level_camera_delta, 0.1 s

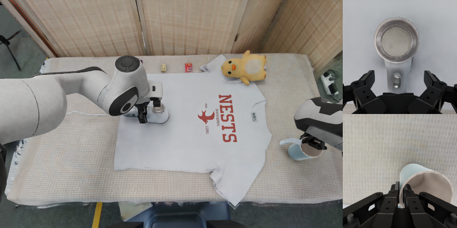R 493 750 214, 1 100 -4, 3 -4 -100, 5. L -138 773 351, 0 100 0, 2 0 -100, 85. Camera 842, -3 92 40, 100 3 0

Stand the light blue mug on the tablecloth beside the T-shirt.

R503510508500498499495 L500500500
